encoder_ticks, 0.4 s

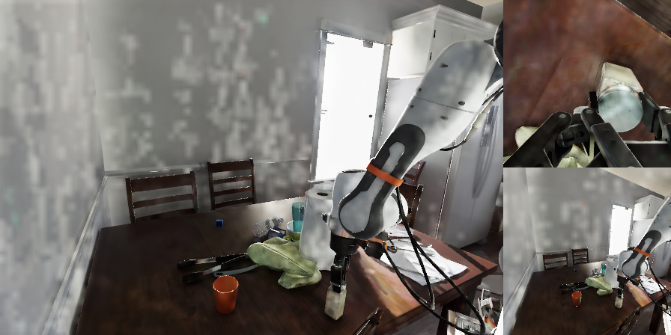R joints -28 -1 14 -161 3 161 -20, 358 -92 102, -2 1 -100, -8 100 1, 44. Camera 185 571 588, 60 -77 -22, -79 -62 3
1735,2041,2204,215,2082,3876,1817,44

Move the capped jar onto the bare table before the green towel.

1723,2030,2213,205,2083,3880,1811,3
